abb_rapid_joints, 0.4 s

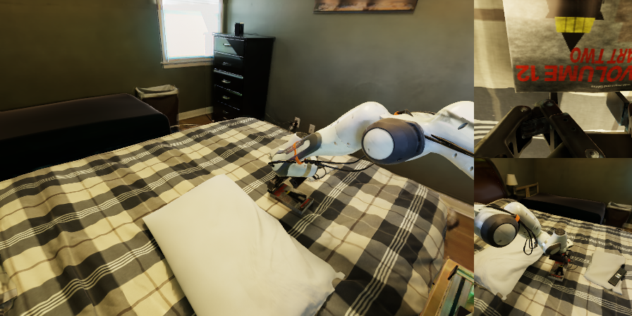R joints -14 71 -1 -72 16 159 -38, 758 -188 -5, 31 3 -95, -16 99 -2, 54. Camera 195 553 698, 65 -57 -51, -64 -77 5
MoveAbsJ [-13.9,70.9,-0.6,-71.9,16.3,159.1,-37.6], vmax, fine, tool0;
g_MoveTo 54.0;

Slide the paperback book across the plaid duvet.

MoveAbsJ [-21.3,60.7,5.5,-92.3,14.1,164.5,-52.7], vmax, fine, tool0;
